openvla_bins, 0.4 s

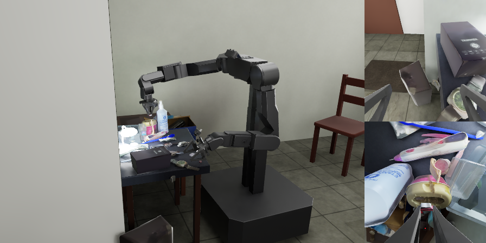R -211 -51 2128, 8 92 38, -83 27 -49, 17. L 34 172 1671, -86 48 -17, -34 -30 89, 99. Camera 832, 0 -94 -34

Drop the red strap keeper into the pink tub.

121 134 148 134 125 124 31 128 128 128 128 128 128 251
